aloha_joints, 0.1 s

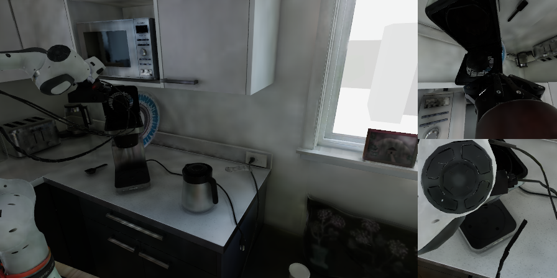R joints -39 -43 40 -130 67 139 -52, 557 148 473, 76 30 -57, -36 93 1, 0. Camera -311 -723 696, 86 35 -37, 37 -93 -2
[-0.684, -0.746, 0.705, -2.276, 1.163, 2.432, -0.899, 0.00]

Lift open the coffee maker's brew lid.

[-0.699, -0.744, 0.710, -2.256, 1.130, 2.436, -0.861, 0.00]
